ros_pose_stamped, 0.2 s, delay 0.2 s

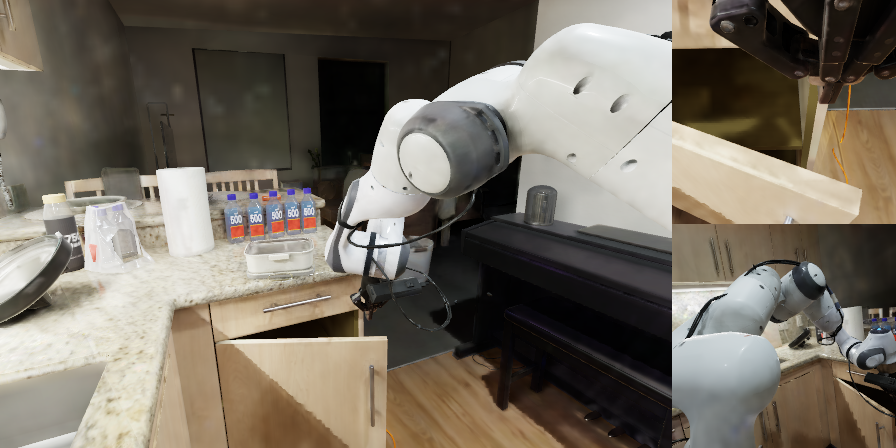R 726 -27 -129, 30 -2 -95, -10 -100 -1, 0. Camera 9 418 356, 87 -42 -25, -44 -90 -3
pose: {position: {x: 0.7262, y: -0.0273, z: -0.1288}, orientation: {x: 0.987, y: -0.050, z: 0.153, w: 0.003}}
gripper: {position: 0.0000}

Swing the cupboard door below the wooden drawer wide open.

pose: {position: {x: 0.7013, y: -0.0156, z: -0.1861}, orientation: {x: 0.990, y: -0.040, z: 0.137, w: 0.006}}
gripper: {position: 0.0001}
